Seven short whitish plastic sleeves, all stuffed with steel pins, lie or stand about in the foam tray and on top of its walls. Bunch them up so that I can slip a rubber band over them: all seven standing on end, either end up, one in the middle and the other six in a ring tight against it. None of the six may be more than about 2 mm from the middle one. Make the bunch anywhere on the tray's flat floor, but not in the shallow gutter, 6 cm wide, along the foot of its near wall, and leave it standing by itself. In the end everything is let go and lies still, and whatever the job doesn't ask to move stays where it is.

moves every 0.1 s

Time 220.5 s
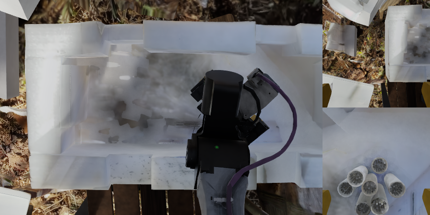C596 R530703236528592528569500428092 L421624208497587549600502504093

R496492504502498502500
R496493504502498502500
R497493503
R498492503
R500493503
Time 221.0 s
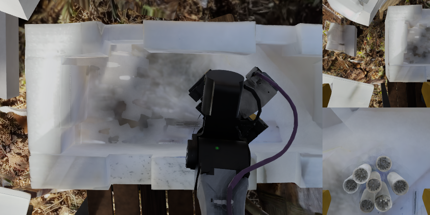C596 R529701236526592529571503429092 L421624208497587549600502504093

R500496502
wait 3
R501504500
R501507500500502499500
R500507500
R500510500
R501513500500503499500
R502513500500504499500
R501515500500504499500
R501518500500503499500
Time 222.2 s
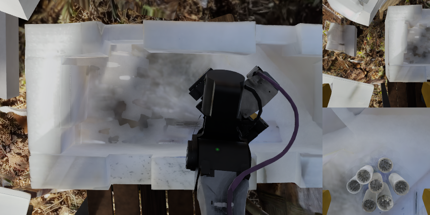C596 R529701237526592531570504429092 L421624208497587549600502504093

R501519500
R501521499
R501523497498503499500
R501524496498503499500
R501524495498503499500
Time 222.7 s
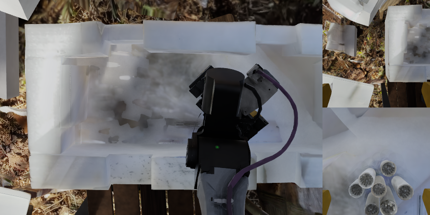C596 R529701238526591532570505429092 L421624208497587549600502504093

R501524495498503499500
R501526494498503499500
R501528493497503499500
R500527492497502499500
R500527493497502499500
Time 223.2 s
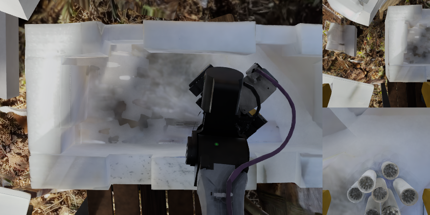C596 R529704239526591532570505429092 L421624208497587549600502504093

R500527493498502499500
R500526493498502499500
R500527492497502499500
R500528492497502500500
R500528493497502500500
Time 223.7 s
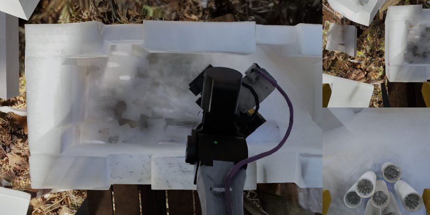C596 R529707239526591532570505429092 L421624208497587549600502504093

R500528493497502499500
R499528493497502499500
R499527492497502499500
R499527492498502499500
R499527492498502500500
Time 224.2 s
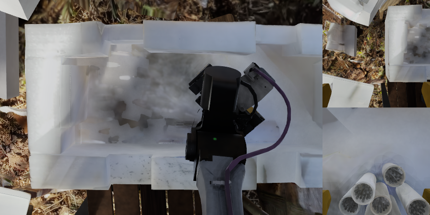C596 R529710239526591532570505429092 L421624208497587549600502504093

R499526492498502500500
R499524492498502500500
R499522492498502500500
R499521491497502500500
R499521491497502500500
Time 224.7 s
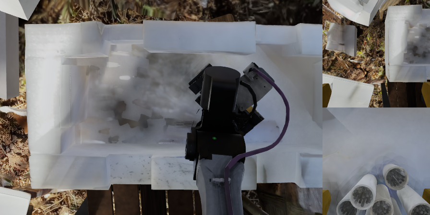C596 R529711240527591533570505429092 L421624208497587549600502504093

R499520491497502500500
R499520491497502500500
R499517491497502500500
R500510495
R500502500
